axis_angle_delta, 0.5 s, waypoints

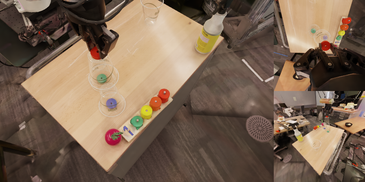R 624 -106 233, 0 0 -100, 100 9 0, 36. Camera 897 -267 601, -30 34 -89, 74 67 1

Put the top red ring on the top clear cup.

position: 0.0 0.0 0.0; rotation: 0.07 -0.17 0.98 0.2; gripper: 6.2
